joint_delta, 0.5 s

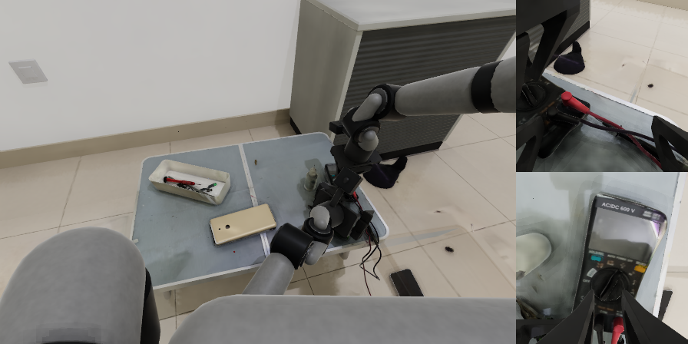R joints -78 25 -97 -64 116 45 14, 520 -157 58, 14 5 -99, 27 -96 -1, 22. L joints 22 8 -41 -122 -17 32 -19, 443 -167 43, 57 -75 -33, -78 -62 7, 89. Torso joints 80. Base. Camera 63 60 543, 69 1 -72, 1 -100 0

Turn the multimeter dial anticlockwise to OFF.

R493469454531511483473499 L507512507513500508499501 B500500500
